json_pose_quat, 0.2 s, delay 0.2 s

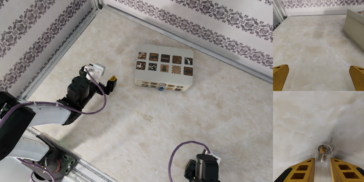R 238 -216 13, 37 0 -93, -3 -100 -1, 20. L 385 297 63, 92 9 -39, 7 -100 -6, 93. Camera 164 12 752, 30 16 -94, 49 -87 1
{"right": {"position": [0.238, -0.216, 0.013], "rotation": [0.002, -0.982, 0.013, -0.191], "gripper": 0.020}, "left": {"position": [0.385, 0.297, 0.063], "rotation": [0.045, -0.834, -0.010, -0.550], "gripper": 0.093}}

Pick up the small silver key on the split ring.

{"right": {"position": [0.238, -0.216, 0.006], "rotation": [0.000, -0.983, 0.017, -0.183]}}
